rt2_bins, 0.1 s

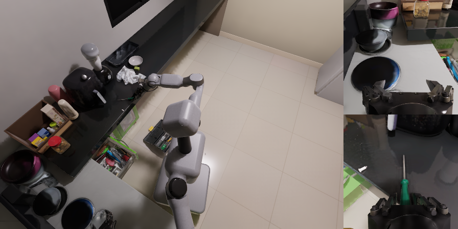R 557 -471 14, 65 26 -71, 37 -93 0, 34. L 412 441 57, 74 -33 -58, -39 -92 3, 88. Camera -15 353 1253, 13 -51 -85, -97 -24 0

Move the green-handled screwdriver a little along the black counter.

0 128 128 128 128 128 128 255 128 128 128 128 128 128 0
